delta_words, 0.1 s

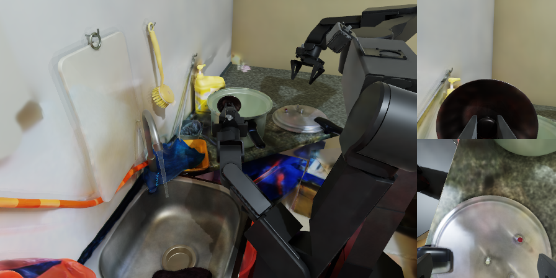R 385 451 1089, -33 86 -37, -64 8 76, 81. L 63 407 763, 2 -40 92, 100 -3 -4, 15. Camera 656, 0 57 82, 100 0 0

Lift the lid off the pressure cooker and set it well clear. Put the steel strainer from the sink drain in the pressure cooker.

R left 26 up 26 near 14 tipnear 3 ccw 4 tipleft 3 open 18 L right 11 up 4 away 33 tipaway 4 cw 4 close 15
